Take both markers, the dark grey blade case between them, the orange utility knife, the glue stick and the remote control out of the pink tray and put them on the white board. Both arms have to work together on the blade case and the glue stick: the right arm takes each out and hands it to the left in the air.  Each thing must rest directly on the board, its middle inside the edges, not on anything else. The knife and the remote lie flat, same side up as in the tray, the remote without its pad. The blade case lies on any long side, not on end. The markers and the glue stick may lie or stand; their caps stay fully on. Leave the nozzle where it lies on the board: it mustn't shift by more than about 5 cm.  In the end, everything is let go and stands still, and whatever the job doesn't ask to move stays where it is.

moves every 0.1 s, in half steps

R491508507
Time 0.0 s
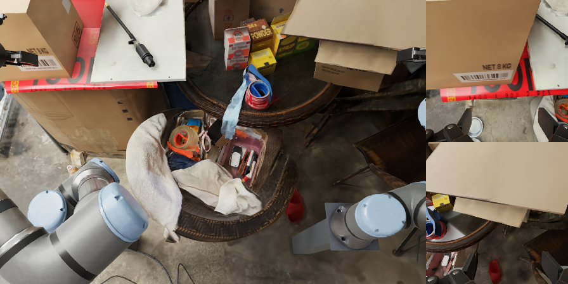C566 R636675387499587549600502497088 L367678391501588548600500498088

R466532530494500502500
R425570561488498503500
R373620591481496507500
R318674611473496506500
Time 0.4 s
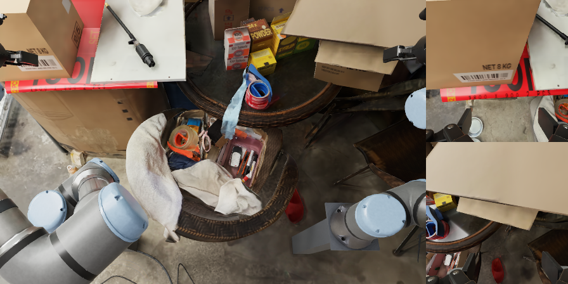C566 R628682394498589546600504498088 L367678391501588548600500498088

R343650589478496504500
R304692584474496504500
R352646556480498503500
R308696544474498500500
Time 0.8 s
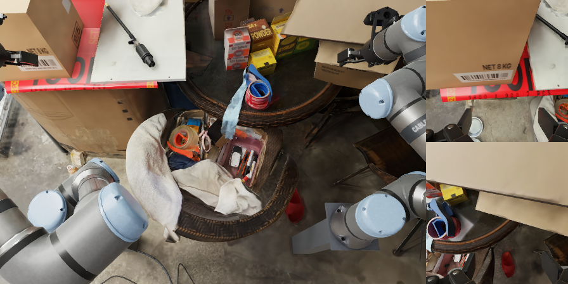C566 R607702405496593536600505499088 L367678391501588548600500498088

R352654528480498499500
R307712508474498496500
R350666497480498497500
R312726471474500492500
